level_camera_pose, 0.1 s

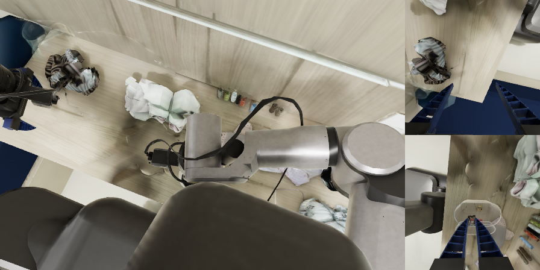R -29 776 107, -14 99 2, 15 0 99, 16. L -474 738 274, 0 100 -1, -9 -1 -100, 101. Camera 906, 0 97 26, 100 0 0
R493694277486599502515500599016 L382685318500600499491499400101

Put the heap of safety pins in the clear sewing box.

R493695276486599502515500599000 L382685318500600499491499400102
